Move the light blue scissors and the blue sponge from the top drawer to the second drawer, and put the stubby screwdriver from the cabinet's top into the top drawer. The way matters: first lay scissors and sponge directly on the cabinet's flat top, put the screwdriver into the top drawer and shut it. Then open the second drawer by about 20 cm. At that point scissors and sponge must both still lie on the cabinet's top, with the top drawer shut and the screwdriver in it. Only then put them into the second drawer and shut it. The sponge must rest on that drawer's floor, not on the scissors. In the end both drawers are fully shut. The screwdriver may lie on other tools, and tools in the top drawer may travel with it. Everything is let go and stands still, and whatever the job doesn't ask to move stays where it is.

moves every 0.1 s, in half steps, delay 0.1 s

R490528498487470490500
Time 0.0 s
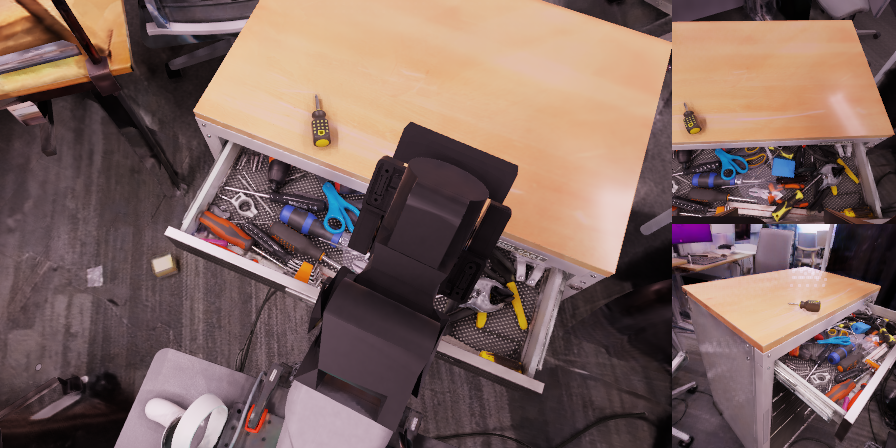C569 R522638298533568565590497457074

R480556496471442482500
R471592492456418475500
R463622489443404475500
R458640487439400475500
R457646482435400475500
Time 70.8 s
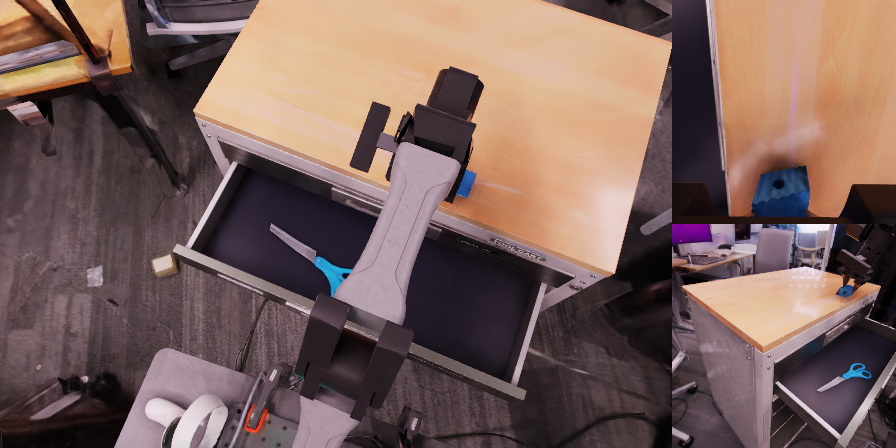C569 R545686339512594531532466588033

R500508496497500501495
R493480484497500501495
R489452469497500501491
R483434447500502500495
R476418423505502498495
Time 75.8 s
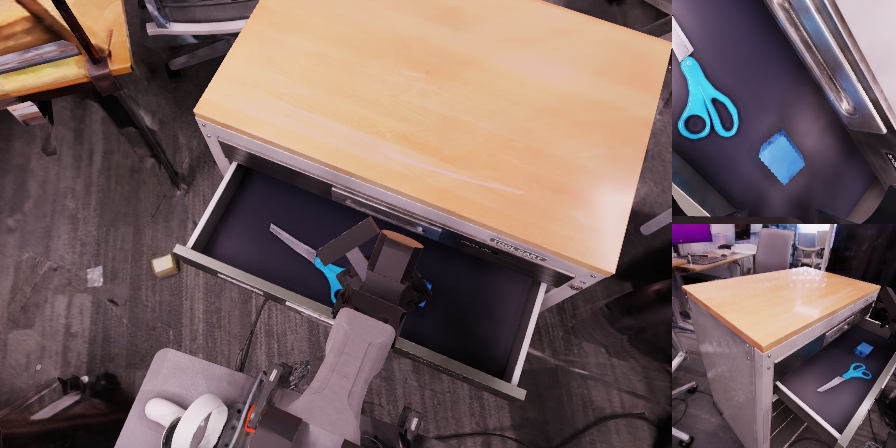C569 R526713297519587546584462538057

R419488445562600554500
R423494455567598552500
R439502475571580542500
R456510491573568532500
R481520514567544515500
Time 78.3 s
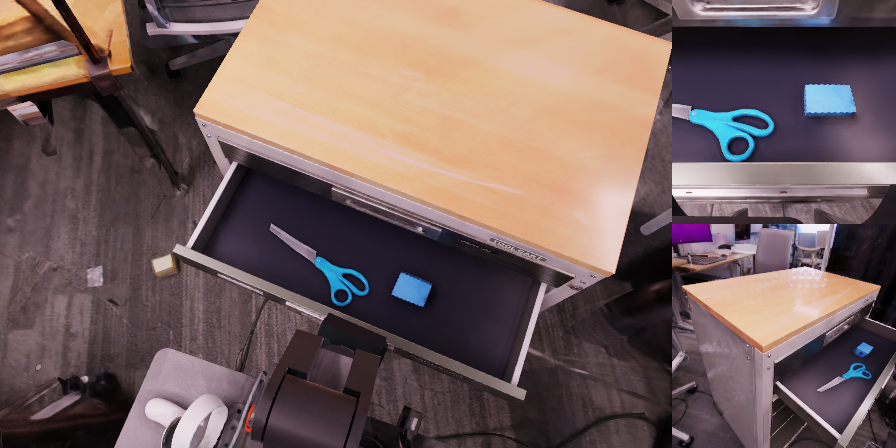C569 R507736283532560573592498461057

hold
R499502497
R499504497
R500504504
R504504510
R506504518
R510504523500498500500
R509506525
R510506528501498498500
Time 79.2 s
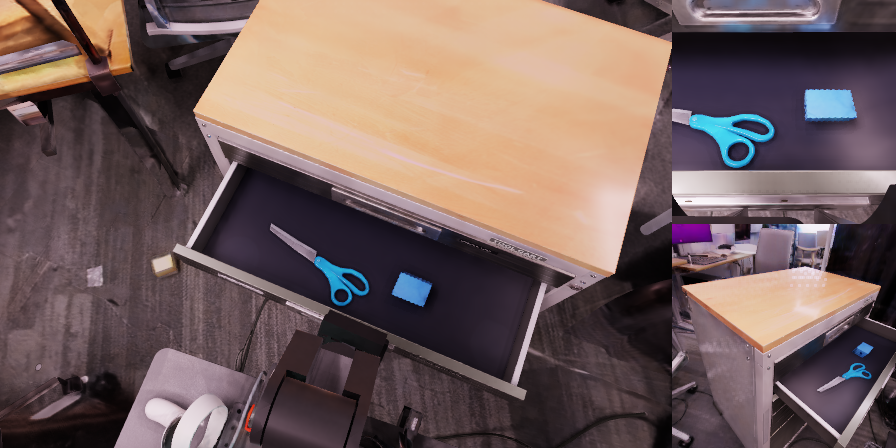C569 R508736285532560573592498461057

R513504536
R515502543
R519502549505498498500
R521502554506498496500
R523504559508498497500
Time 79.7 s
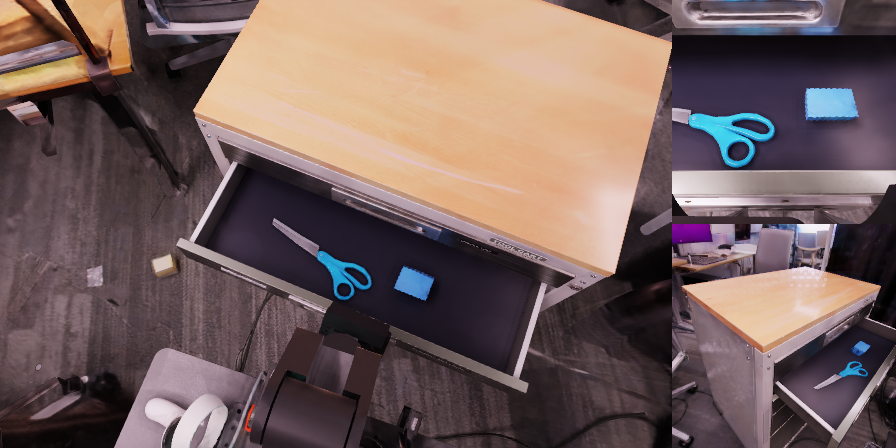C569 R509737289532560573592498461056

R524504562508498497500
R528504568508498497500
R529504570506498496500
R533504578506496496500
R535506584508496497500
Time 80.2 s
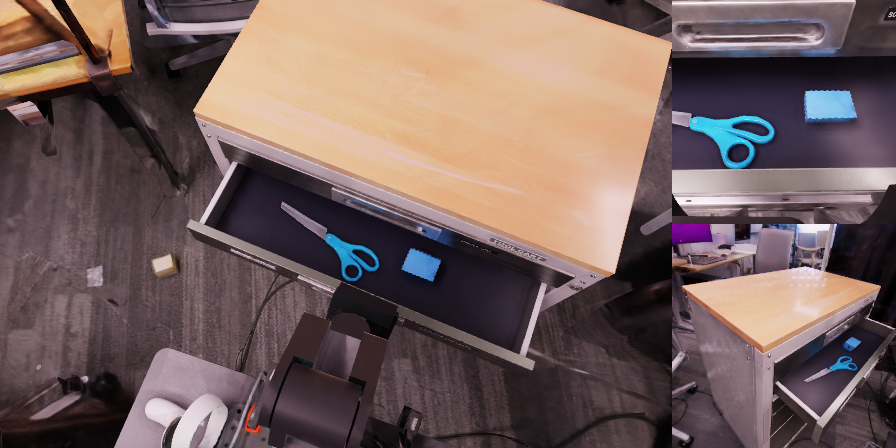C569 R513737299534556575592499460056

R536506591509496495500
R539508594509496493500
R538508591509496495500
R536508586507496494500
R533508578507496494500
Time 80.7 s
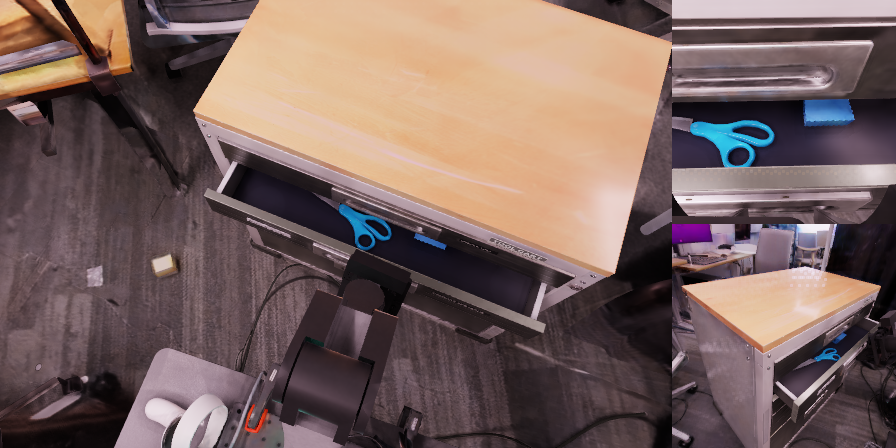C569 R520737315536551579591499459056

R529510570504496495500
R525510565504496495500
R524510557504494495500
R522510552504494495500
R519510549504494495500
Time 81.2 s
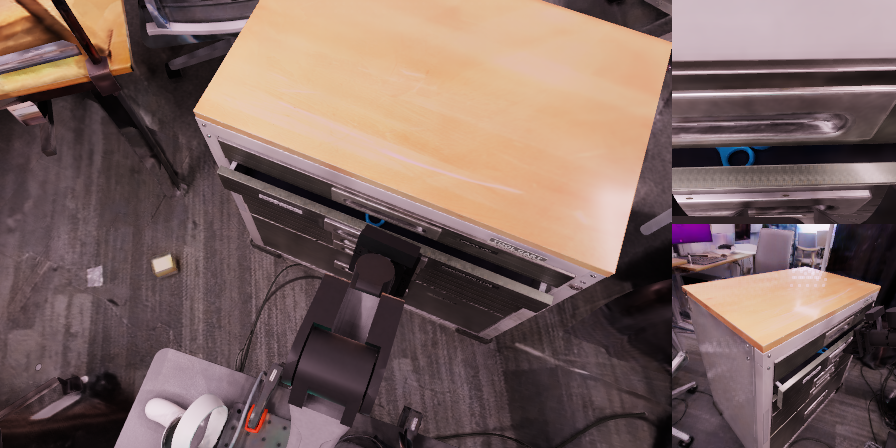C569 R524737325537547580591499459056

R518510546503494497500
R516510541502494496500
R513510536502494496500
R512510533502494496500
R512512533502494496500
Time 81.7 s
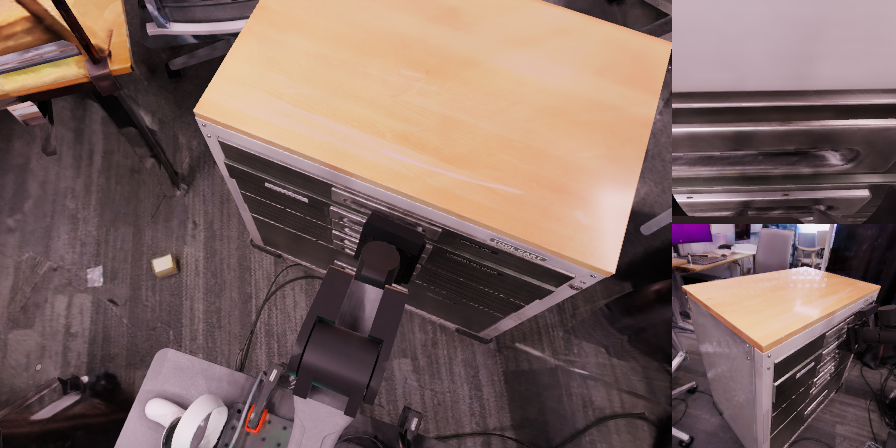C569 R527737330537545581591499459056

R512512533502494496500
R512512533502494496500
R512512533502494496500
R511508531503496497500
R510506528503496497500
